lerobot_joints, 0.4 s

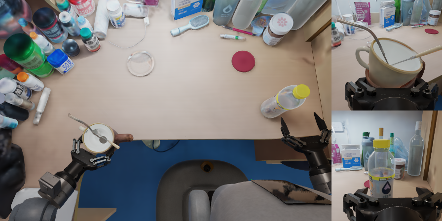R joints -123 80 35 135 7 7 -4, 308 -211 132, 96 14 -24, 15 -99 2, 103. L joints -9 34 97 -111 -60 -29 26, 240 418 91, 75 -42 -51, -47 -88 2, 93. Camera 152 195 855, 23 2 -97, 1 -100 -2
{"right_j1.pos": -123.0, "right_j2.pos": 80.1, "right_j3.pos": 35.4, "right_j4.pos": 134.5, "right_j5.pos": 7.1, "right_j6.pos": 6.6, "right_j7.pos": -4.1, "right_grip.pos": 100, "left_j1.pos": -9.3, "left_j2.pos": 33.9, "left_j3.pos": 96.7, "left_j4.pos": -111.0, "left_j5.pos": -59.6, "left_j6.pos": -28.8, "left_j7.pos": 26.0, "left_grip.pos": 91}

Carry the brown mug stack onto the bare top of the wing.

{"right_j1.pos": -123.0, "right_j2.pos": 80.1, "right_j3.pos": 35.4, "right_j4.pos": 134.5, "right_j5.pos": 7.1, "right_j6.pos": 6.6, "right_j7.pos": -4.1, "right_grip.pos": 100, "left_j1.pos": -12.9, "left_j2.pos": 34.9, "left_j3.pos": 98.0, "left_j4.pos": -93.4, "left_j5.pos": -66.7, "left_j6.pos": -36.4, "left_j7.pos": 45.9, "left_grip.pos": 52}
